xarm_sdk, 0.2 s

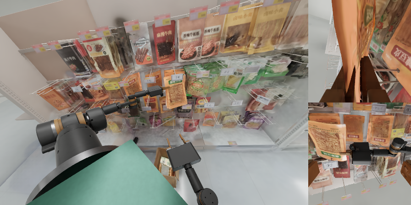R 378 271 800, 45 89 5, -89 45 -1, 72. L 610 517 940, 87 -49 -1, 46 82 -33, 4. Base. Head 49 43. Camera 126 40 1356, 45 64 -62, 73 -66 -16
right.set_servo_cartesian([378.1, 270.5, 799.6, -7.6, 87.2, 55.4])
right.set_gripper_position(847)
left.set_servo_cartesian([609.7, 516.7, 939.9, -91.7, 70.5, -120.7])
left.set_gripper_position(42)
base.move(0.0, 0.0, 0.0)
head.move(48.7, 43.1)

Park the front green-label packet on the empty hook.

right.set_servo_cartesian([378.0, 270.6, 799.6, -7.3, 87.3, 55.8])
left.set_servo_cartesian([600.9, 509.0, 944.8, -89.8, 68.9, -122.2])
left.set_gripper_position(0)
